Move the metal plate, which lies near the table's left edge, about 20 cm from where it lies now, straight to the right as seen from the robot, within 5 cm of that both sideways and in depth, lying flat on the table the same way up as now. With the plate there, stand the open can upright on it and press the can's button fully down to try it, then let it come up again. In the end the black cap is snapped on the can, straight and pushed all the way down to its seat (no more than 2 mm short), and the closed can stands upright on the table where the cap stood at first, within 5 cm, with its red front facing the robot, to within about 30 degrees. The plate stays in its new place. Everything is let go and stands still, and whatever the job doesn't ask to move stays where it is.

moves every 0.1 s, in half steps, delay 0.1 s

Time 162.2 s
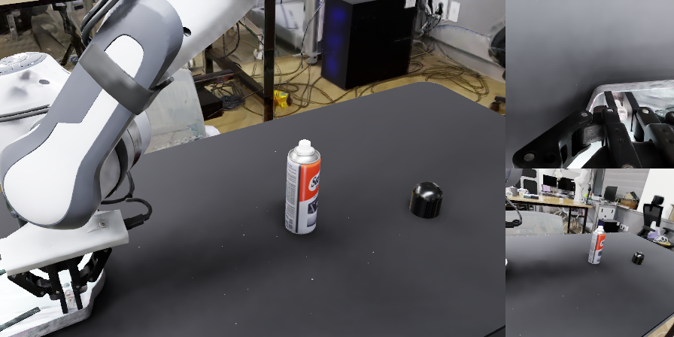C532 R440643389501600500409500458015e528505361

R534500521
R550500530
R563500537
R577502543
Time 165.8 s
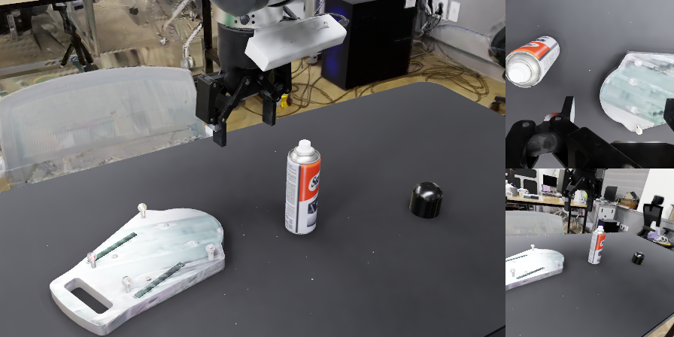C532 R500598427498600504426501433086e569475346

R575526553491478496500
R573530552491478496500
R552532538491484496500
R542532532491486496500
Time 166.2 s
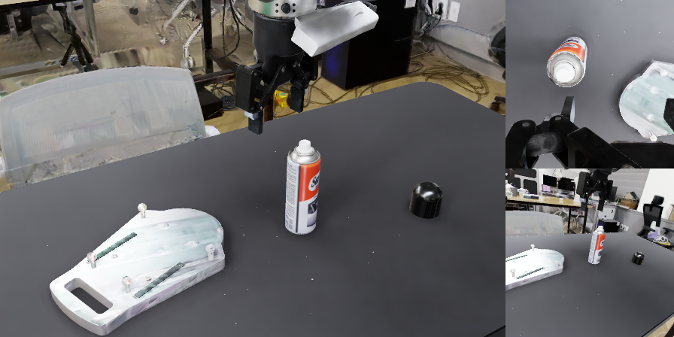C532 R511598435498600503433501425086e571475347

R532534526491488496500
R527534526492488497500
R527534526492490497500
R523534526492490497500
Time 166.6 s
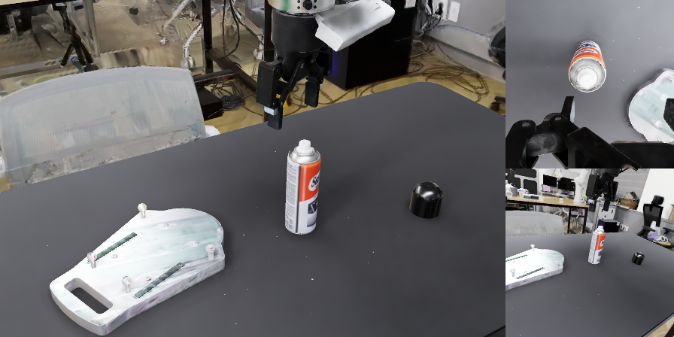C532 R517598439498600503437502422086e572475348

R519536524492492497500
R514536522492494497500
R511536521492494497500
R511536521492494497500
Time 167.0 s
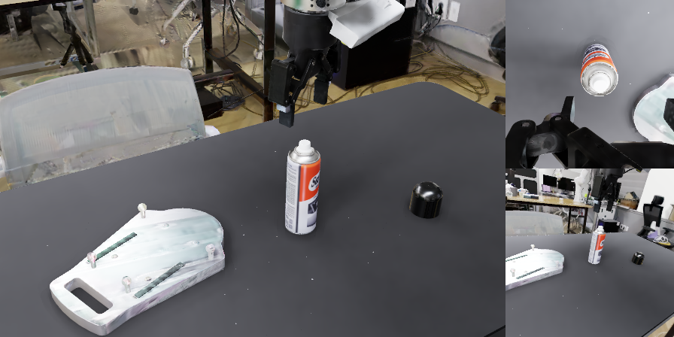C532 R520598441499600503440502420086e573475348

R509536522492494497500
R506536520492496497500
R502536517492496497500
R497536515492496497500
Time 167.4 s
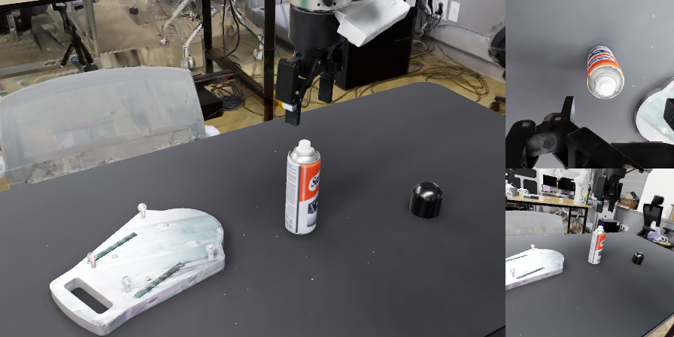C532 R522598442499600503441502419086e573475348

R497536515492498497500
R497536515492498497500
R497536515492498497500
R496536514492498497500
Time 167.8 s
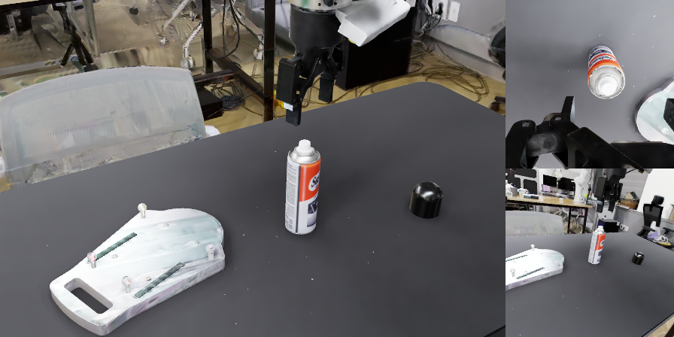C532 R522598442499600503441502419086e573475349

R497534508492498497500
R497530504494498497500
R499522498
R501510497
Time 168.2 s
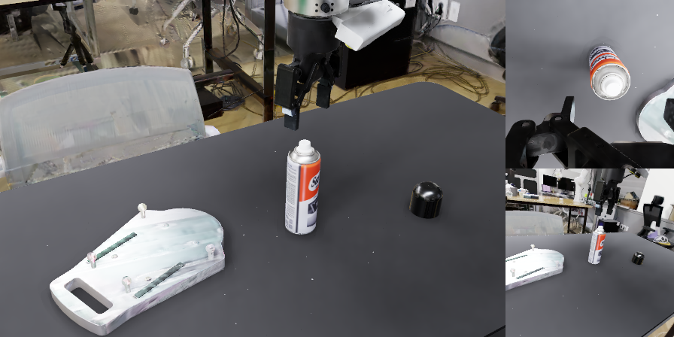C532 R522602444499600500442499419086e572477353

R503500496
R503492496
R504492495
R505492497
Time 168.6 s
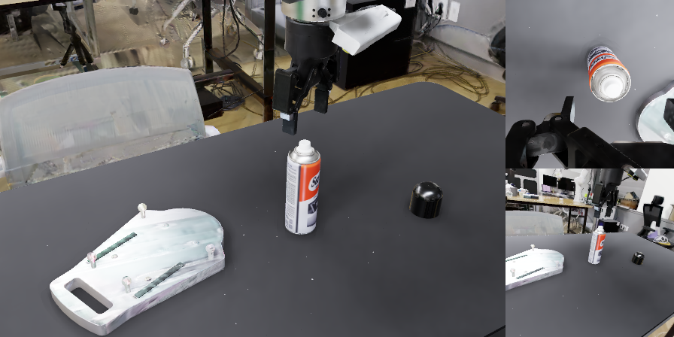C532 R521603444499600499442499418086e571478355

R507494496
R507494496
R504496495
R503498494
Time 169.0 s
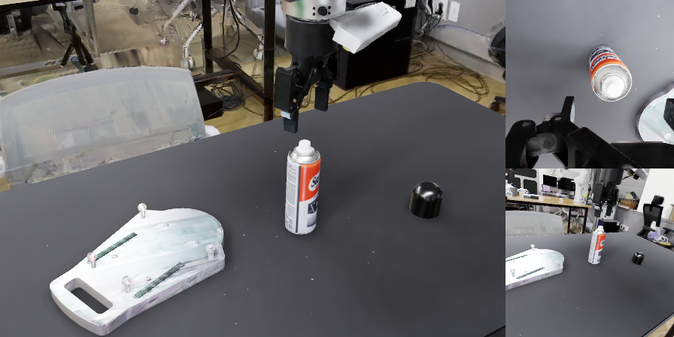C532 R521602445500600499443499418086e571477355

R502500495
R502502495
R500502496
hold
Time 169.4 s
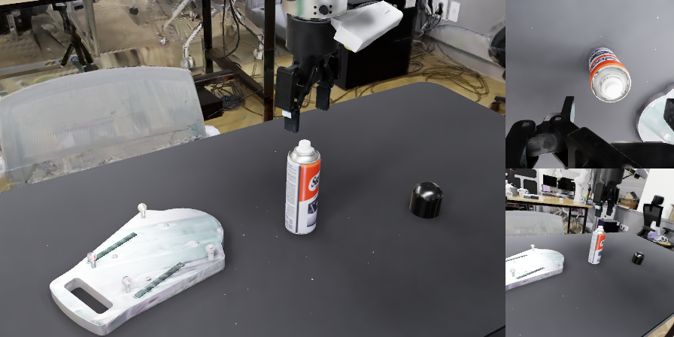C532 R522602444500600500443500418086e571477354

hold
hold
hold
hold
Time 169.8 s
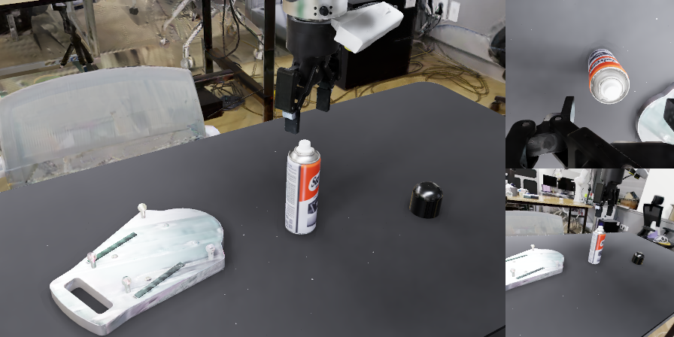C532 R522602443500600499442500418086e571477354

R499530503
R499560503
R497578504
R496598505
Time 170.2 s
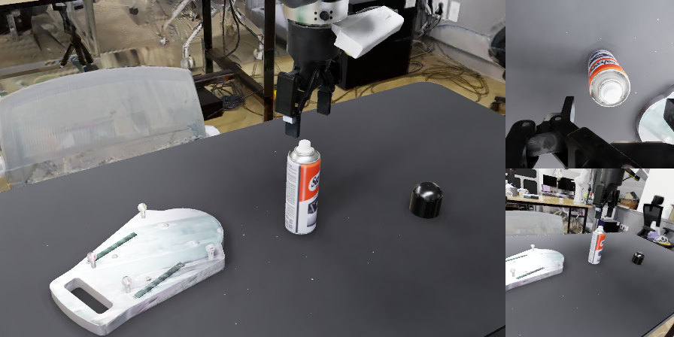C532 R522605443500600500442500418086e571477355

R493608508
R492592511
R493582513
R493574513
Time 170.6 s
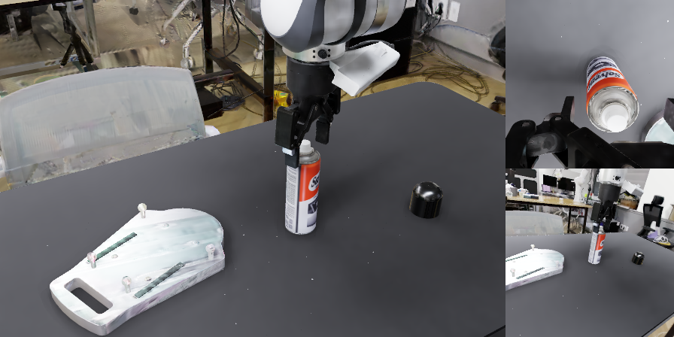C532 R522618442500600500442500418086e569481361

R493552513
R493534513
R493520513
R494512514
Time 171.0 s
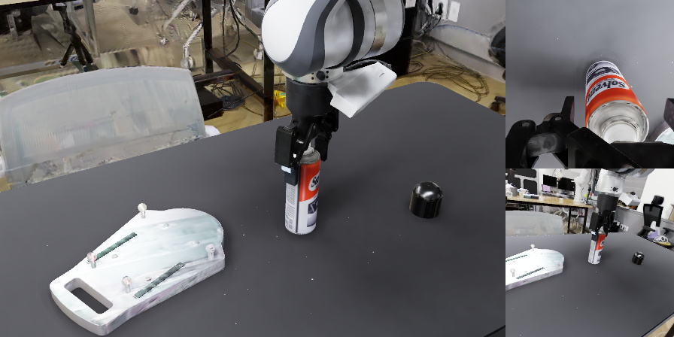C532 R522624442500600499442500418086e568483365

R494508514
R496510514
R495510512500500500460
R496510509500500500460
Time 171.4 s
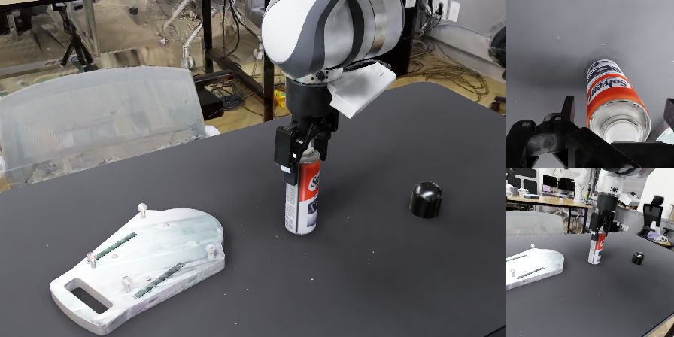C532 R522624443500600500442500418085e568483366

R495508507500500500460
R497504504500500500460
R499500503500500500460
R500498500500500500460
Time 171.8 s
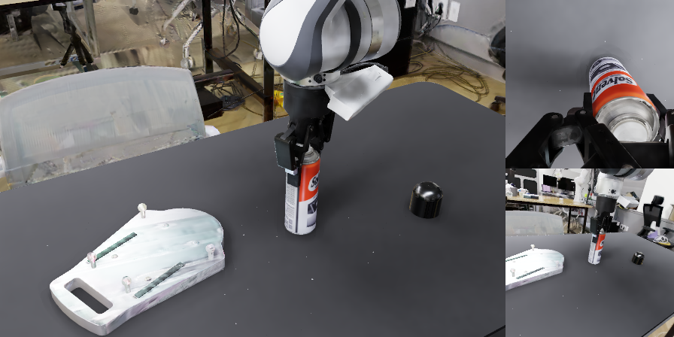C532 R521626444500600500442500418054e567484367

R502498499500500500460
R502498499500500500460
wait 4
R501462497
R501424497
R486398491500504500490
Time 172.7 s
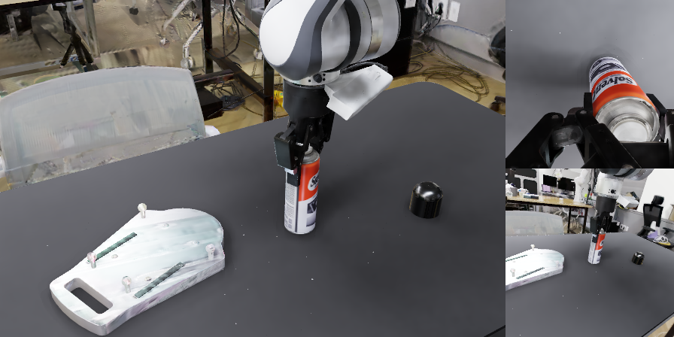C532 R521625444500600500442500418054e567484366

R475380482498508501490
R454396468498522501490
R438422456496534502490
R423454448496544505490
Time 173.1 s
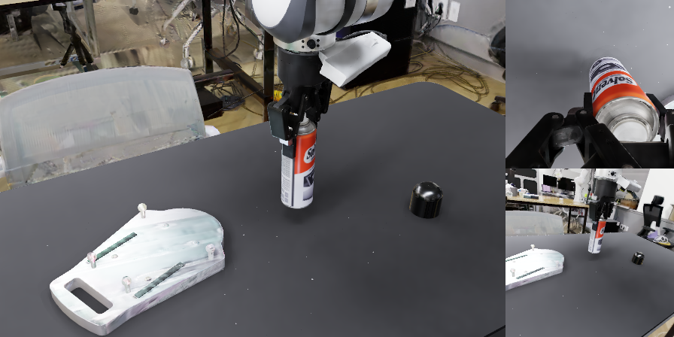C532 R518612445501600502438502422054e568480360

R413476447496548505490
R408488447495550503490
R408490449495552503490
R405492453495552503490
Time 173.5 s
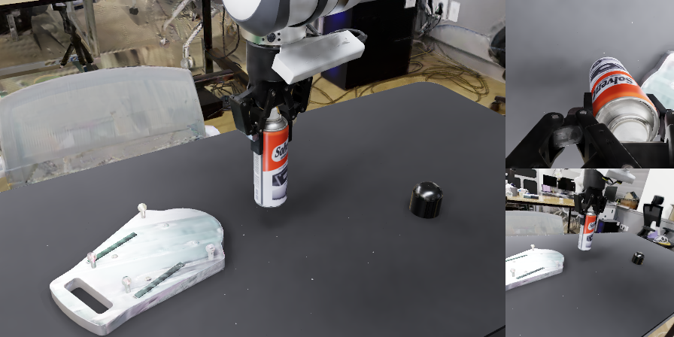C532 R507609438501600502421502438054e566479357

R404494456495552503490
R405496457495550503490
R405498457494550501490
R406500459494550501490
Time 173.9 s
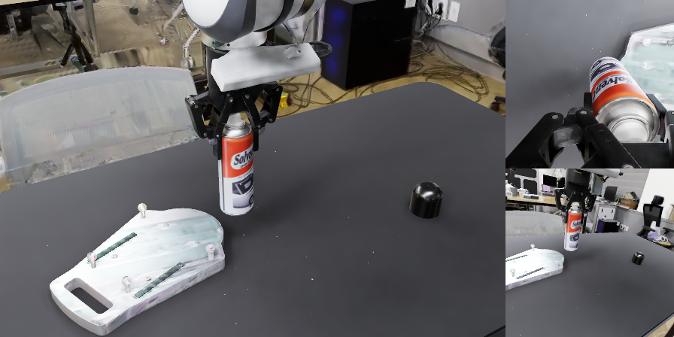C532 R493608432500600503408501460054e562480357

R404502460494550501490
R404504460494548501490
R410506462496542500490
R419508466495536498490
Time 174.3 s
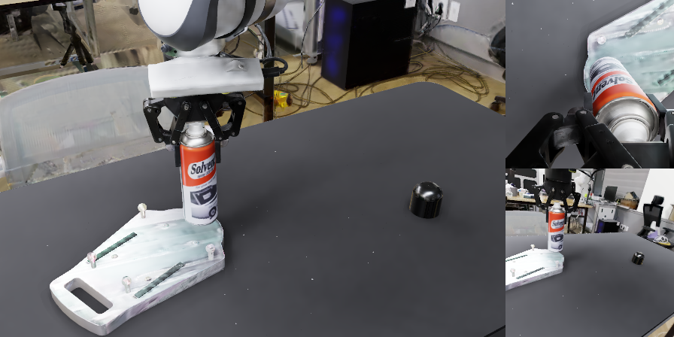C532 R479609426499600502401500484054e557483357

R445506477495524498490
R458504484496520497490
R466502491496518497490
R469500489496516497490
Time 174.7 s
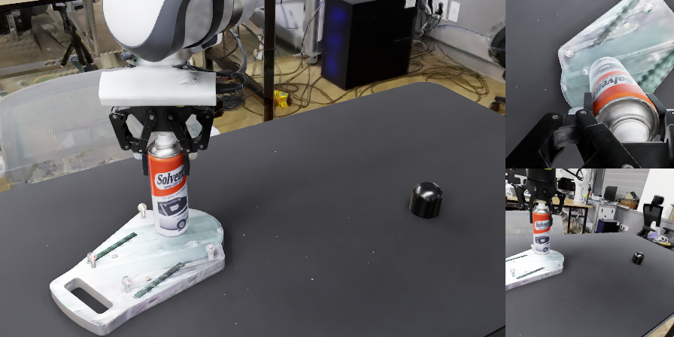C532 R470610422499600501400499497054e552485359

R469500489496514497490
R474500489496512497490
R478500489498510496490
R481500490498508496490
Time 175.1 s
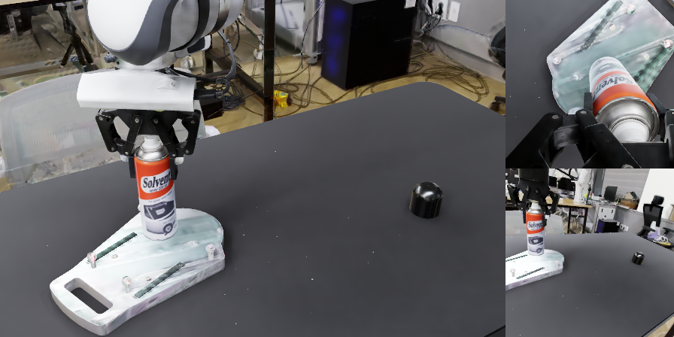C532 R466611421499600501400498505054e550486359

R482498491498508496490
R482498491498508496490
R487498493496506497490
R493498495
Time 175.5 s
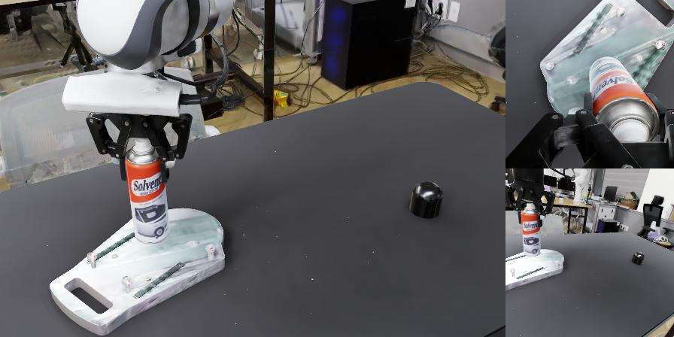C532 R463611420499600501400499509053e549487359

R498496496
R501496497
R501494497
R498494496
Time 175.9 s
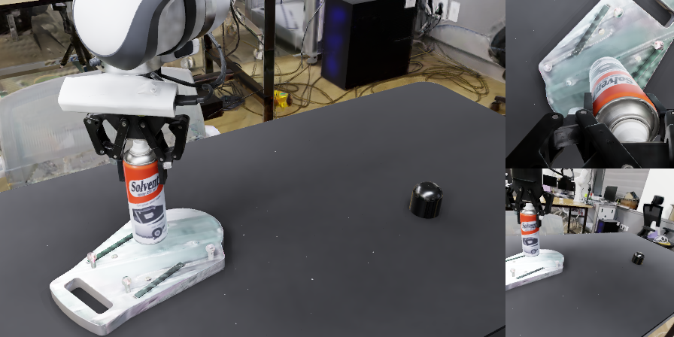C532 R462611420499600501400499510053e548488360

R498496496
R498500496
R498502496
R498502496
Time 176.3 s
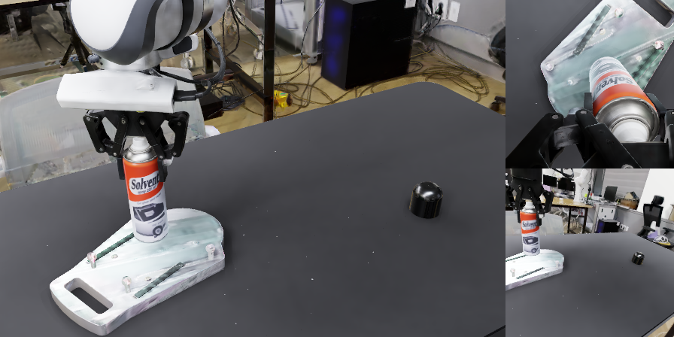C532 R462611420500600500400500510053e548488360

R498500496
R498500496
hold
hold
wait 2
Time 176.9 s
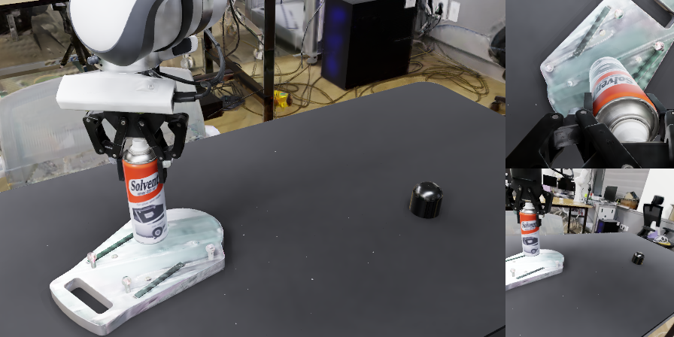C532 R462611419500600500400500510053e548488360

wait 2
R500516500
R500534500
R500546500
R498552501
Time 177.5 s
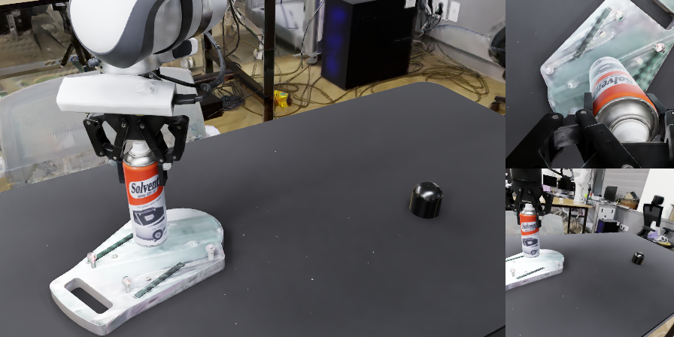C532 R462613419500600499401501510053e547489360

R497546504
R498538505
R499524507
R499516507
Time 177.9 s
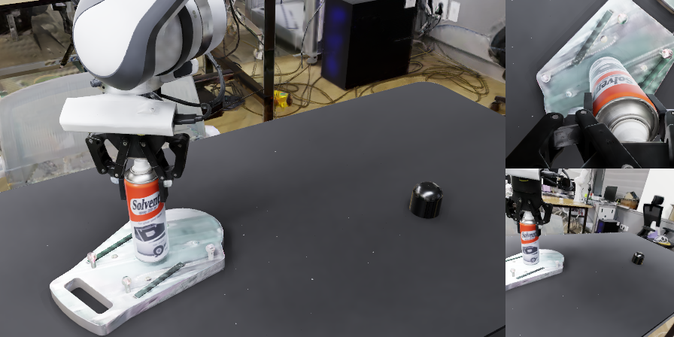C532 R462619418500600498401501510053e545491362

R500508509
R500506509
R500504509
R500504509
R500504509
R500504509
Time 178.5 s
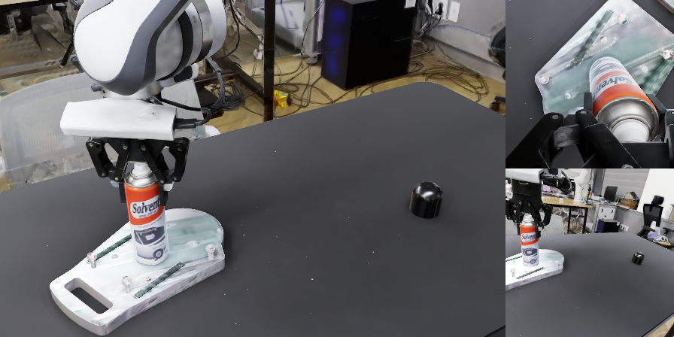C532 R462620418500600498401500510053e545491363

R502504508504498500519
R505504504504498500519
R505504502504498498519
R506502499504500498513
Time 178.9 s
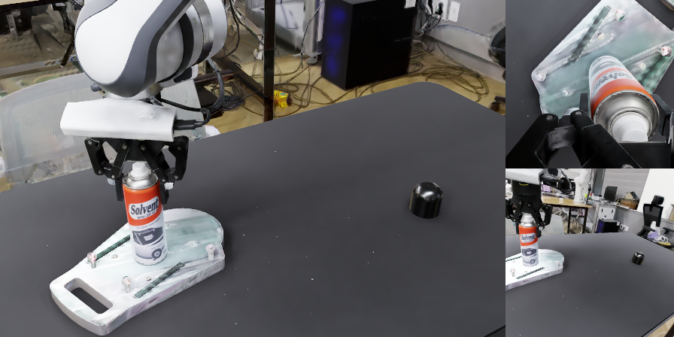C532 R461620419499600499400499510065e545492363

R506504499
R505502497
R505502497
hold
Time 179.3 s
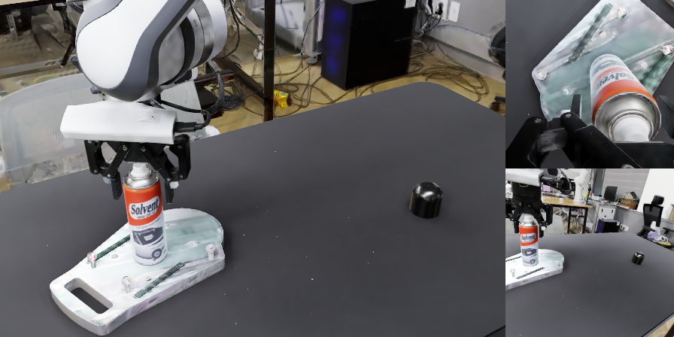C532 R462621419500600500400500510073e545492363

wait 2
R500496500
R500496500
R500460500
R500426500
R503390501
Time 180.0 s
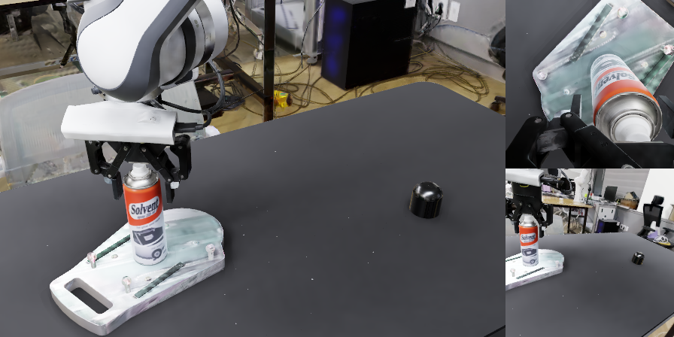C532 R462620419500600501401500510073e545491362

R504366500
R505394497495500498460
R501434493493500499460
R499476489491498500460
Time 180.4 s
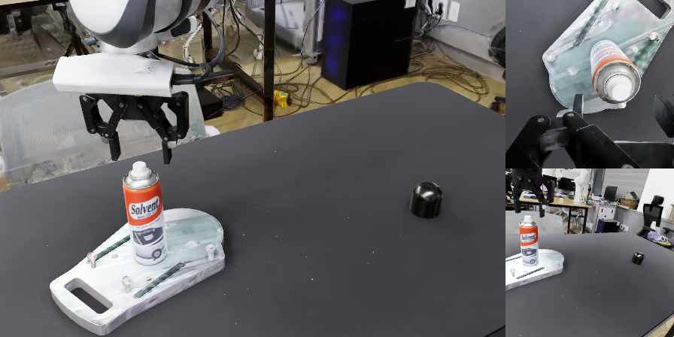C532 R463603421500600504401500510065e550486357

R496500488491498500460
R496508488489498501460
R494508489489498501460
R494506492491498500469
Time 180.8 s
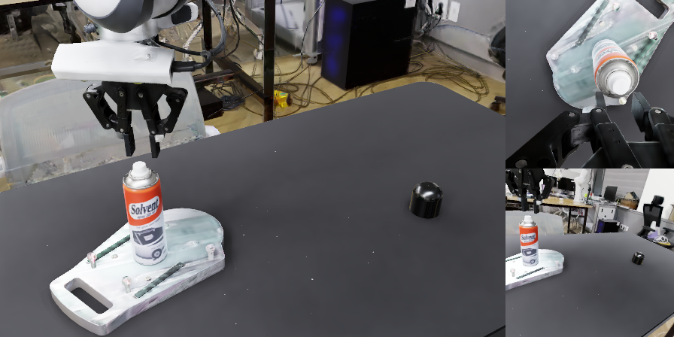C532 R463601421500600503401500511027e551485356

R494504497494498501479
R492500502496498502488
R493498504
R495498503
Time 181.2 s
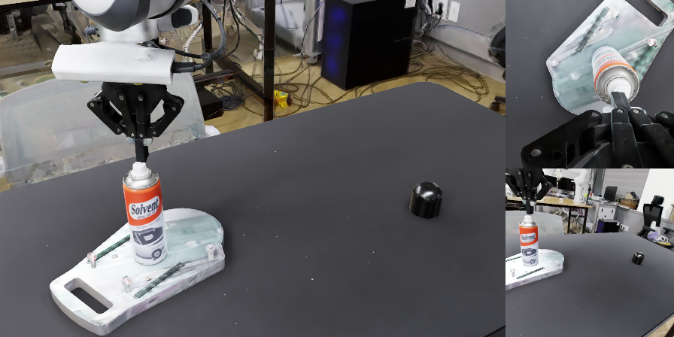C532 R463602420500600500401500510001e551485357

hold
hold
hold
hold
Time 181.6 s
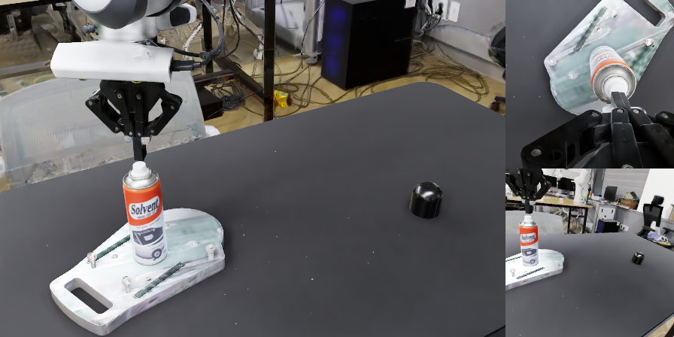C532 R462602420500600500400500510001e550485357

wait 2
R502506499
R502512499
R502516499
R502520499
R502522499
R503520501
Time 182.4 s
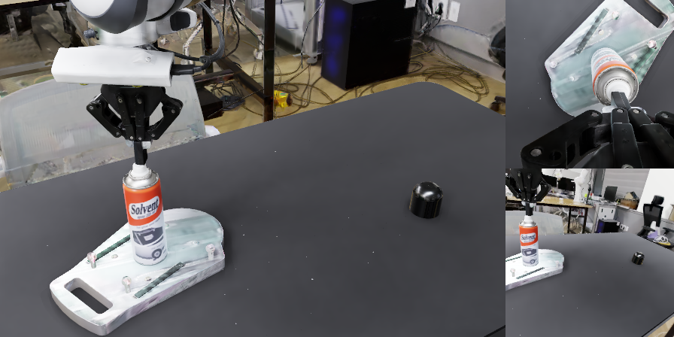C532 R462603419500600499400500510001e550486358

R501516502
R503516501
R503516501
R503516501
R503516501
R503516501
R503516501
R504516500
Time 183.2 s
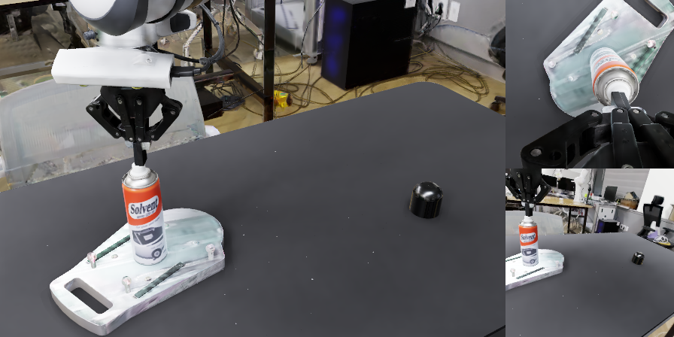C532 R462604420500600499400500510001e550486358

R504514500
R506512499
R506512499
R506512499
R506512499
R509482500
R512452501
R540444508501500497514
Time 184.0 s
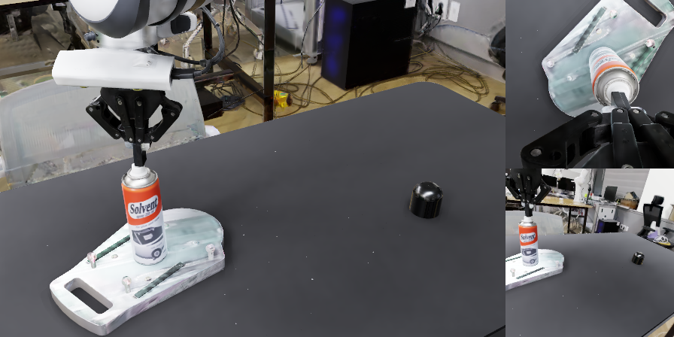C532 R462604420499600500400499510001e550486358

R567440516501500497506
R585442519
R601450519
R606458516499500498506
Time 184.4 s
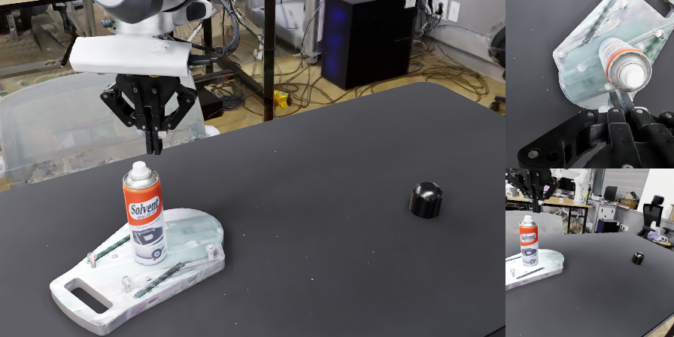C532 R468600423499600500401499510007e553483356

R609464515499498498506
R582468506
R579472508501498502507
R580478510501498502507
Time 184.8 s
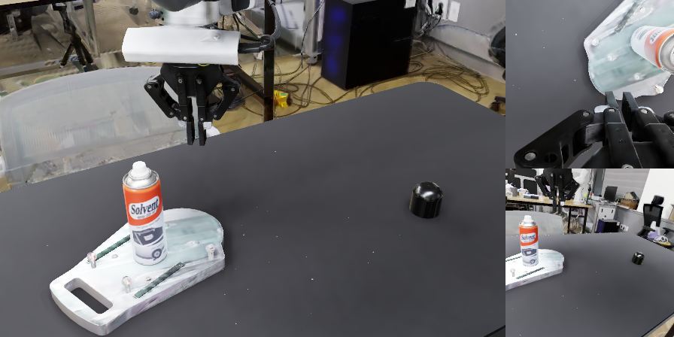C532 R482599427501600500401501510014e559480354

R589482514502496504505
R572480512
R575484513502492504511
R575488513502486504511
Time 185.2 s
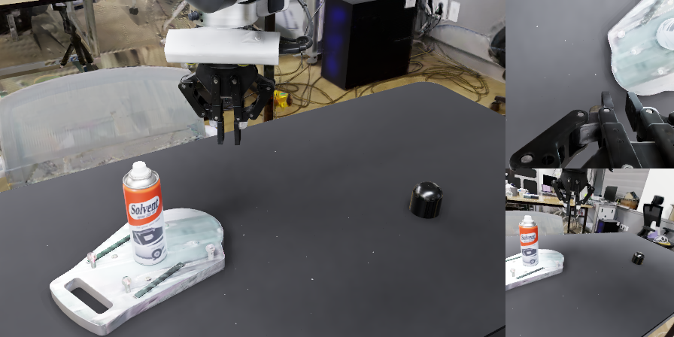C532 R494601430501600499400501509021e563478353

R584492517502482504508
R566488513502486504500
R569492515502486504510
R571496514502484504510
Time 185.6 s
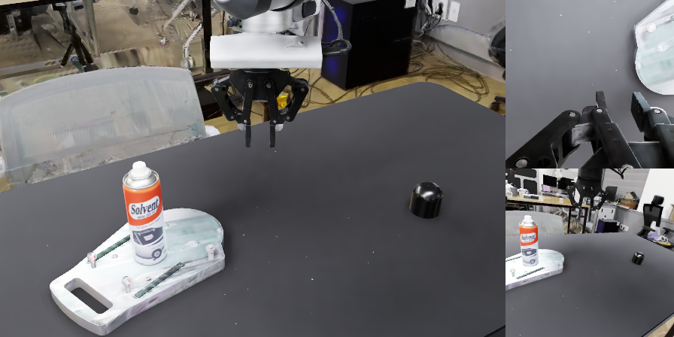C532 R505604433501600499400501502032e566478352

R579500517502480504507
R564496514502484504500
R565496516502484504510
R566498517502484504510
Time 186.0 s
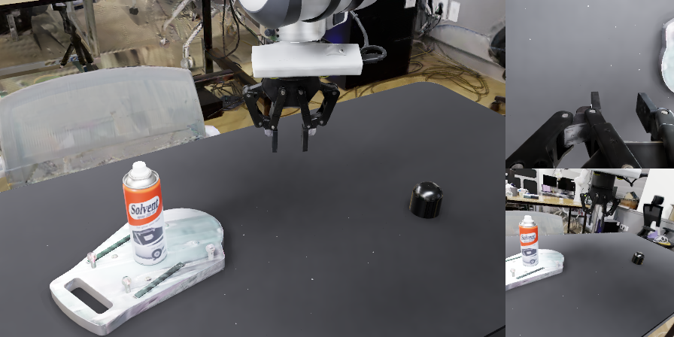C532 R516608436501600499400501494041e568477353

R577500521502482504510
R561496517502486504500
R565498520502484504510
R566500522504482503510
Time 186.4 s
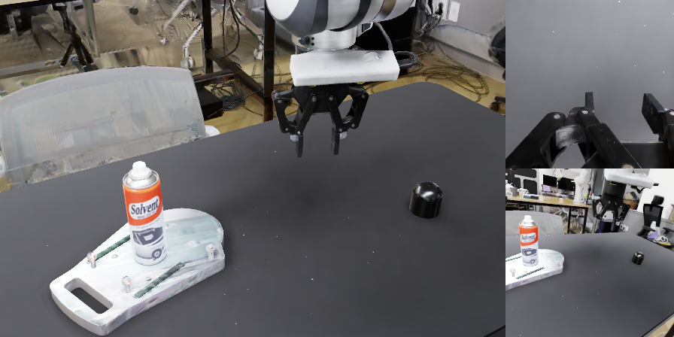C532 R527611439501600499401501487052e570477354

R572506525504480503507
R556502520501484502500
R560506523501484502511
R562510528501484502511
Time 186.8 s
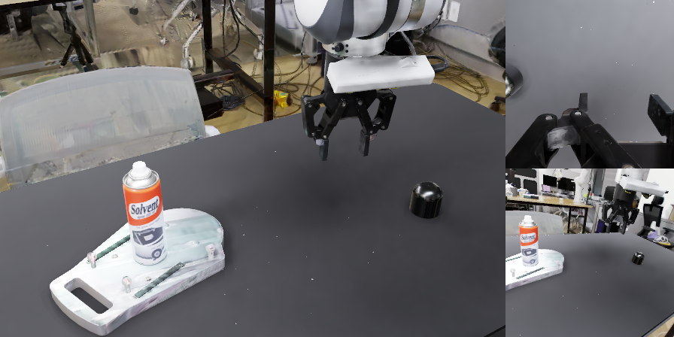C532 R537614441501600499402501479062e572477355

R573514531502482504508
R558510528502486504500
R561512529502484504510
R563512530503482501510
